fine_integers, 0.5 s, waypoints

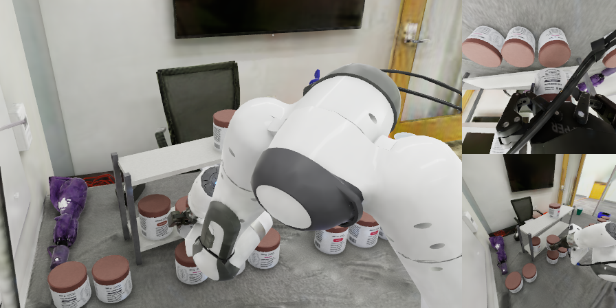R 595 270 169, 65 1 -76, 0 100 2, 86. Camera -259 433 843, 84 -26 -48, -29 -96 0
59548,26966,16893,44,24316,221,8626

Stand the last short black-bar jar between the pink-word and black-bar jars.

57201,35591,15844,157,24470,-53,4640
